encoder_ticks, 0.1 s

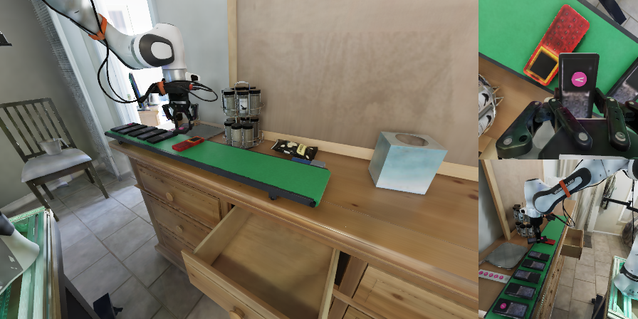R joints 0 14 10 -113 -4 125 -31, 584 97 97, -3 -2 -100, -69 72 0, 53. Camera 250 -611 335, 59 66 -47, 73 -68 -4
2054,2204,2158,763,2000,3469,1699,53

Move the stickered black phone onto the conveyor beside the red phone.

2034,2126,2131,661,2032,3517,1790,13
